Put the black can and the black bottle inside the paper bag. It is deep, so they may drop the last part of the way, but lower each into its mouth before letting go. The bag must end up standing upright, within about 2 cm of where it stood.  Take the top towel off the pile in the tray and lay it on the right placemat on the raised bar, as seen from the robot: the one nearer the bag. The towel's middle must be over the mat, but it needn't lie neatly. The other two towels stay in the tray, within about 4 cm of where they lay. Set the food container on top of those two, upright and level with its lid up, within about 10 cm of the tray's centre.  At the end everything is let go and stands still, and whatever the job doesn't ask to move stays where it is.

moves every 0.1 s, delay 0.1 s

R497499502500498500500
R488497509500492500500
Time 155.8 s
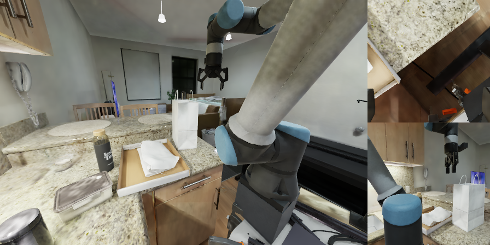C517 R534505404500600497598500482085

R474495519500483500500
R455493531500472500500
R432494541500460500500
R406498547501450501500
R380505549501441501500
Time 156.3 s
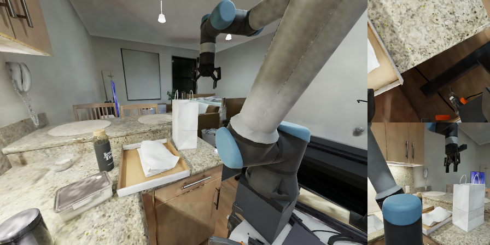C517 R522503413500600497600500508085

R399507537501452501500
R379515530500447501500
R358526519500442500500
R383524512500453500500
R360536499500446500500
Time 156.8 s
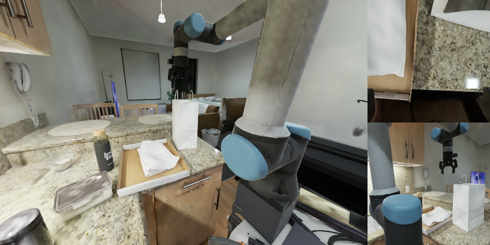C517 R486506424500600498579501561085

R395530495500461500500
R373542481500453500500
R403534482500465500500
R380547466500456501500
R408538471500467500500
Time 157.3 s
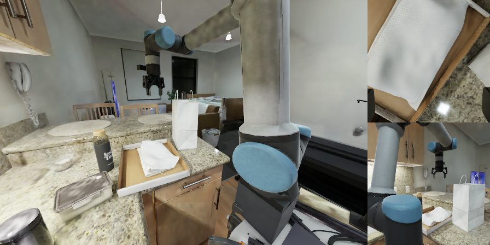C517 R452516421501600499545501589085

R388551454500459501500
R415541462500469500500
R400552446500463500500
R394560432500460500500
R415550442500467500500
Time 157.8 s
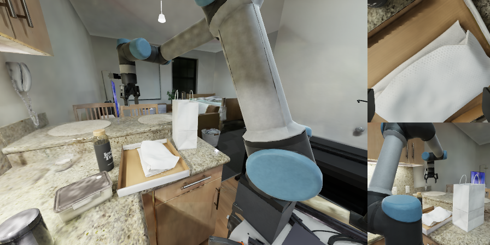C517 R422529409500600499509501600085

R417553436500467500500
R430549439500471500500
R444542449500476500500
R462530462500483500500
R477520476500490500500
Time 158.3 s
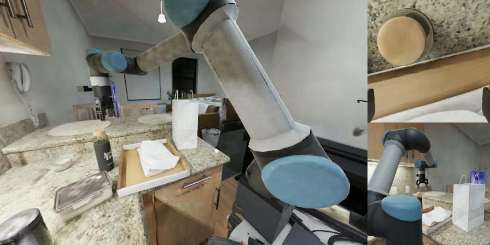C517 R399543392500600500478500597085

R488512487500495500500
R494507493
R497505496
R499504497
R500503498
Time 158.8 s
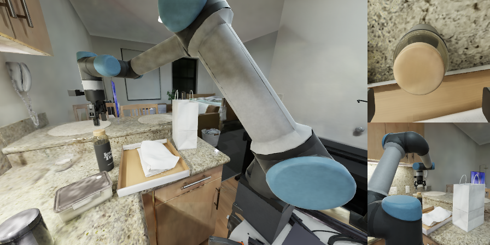C517 R396546389500600500474500596085

R500502499
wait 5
R498512498
R493535493
R491547490
R492542490
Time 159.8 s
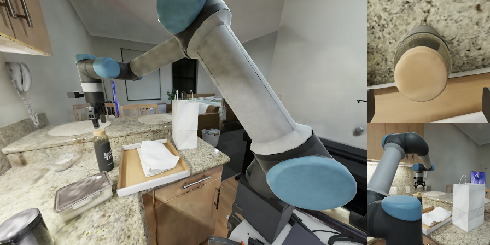C517 R395550388500600500473500596085

R495530493
R497517495
R499509497
R500505498
R500503499
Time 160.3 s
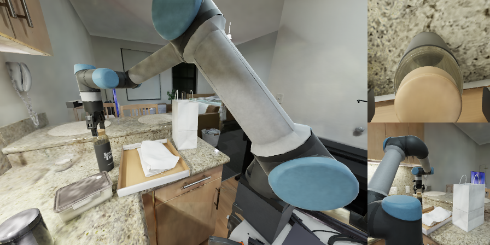C517 R394557386500600500473500596085

hold
hold
hold
hold
hold
R500499500500501500460
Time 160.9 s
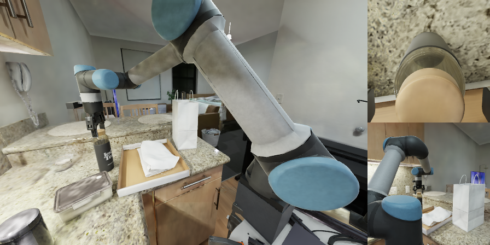C517 R394558386500600500474500596085

R500498500500501500460
R500498500500500500460
R500498500
R500497500500500500460
R500497500500500500460
